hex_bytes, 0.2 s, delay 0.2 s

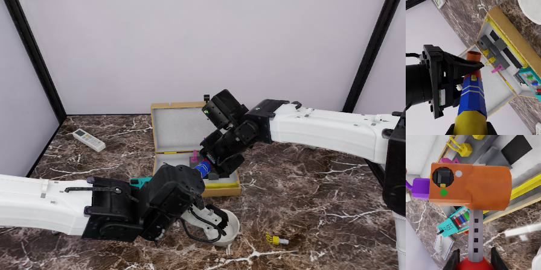R 8 523 501, -41 85 34, 65 53 -54, 30. L -28 461 399, 31 41 86, -57 80 -18, 29. Camera 663, -1 65 76, 100 1 0

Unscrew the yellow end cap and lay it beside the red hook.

80C8017FC7F87FB804D1A7F97F97FD8058027ECCE8
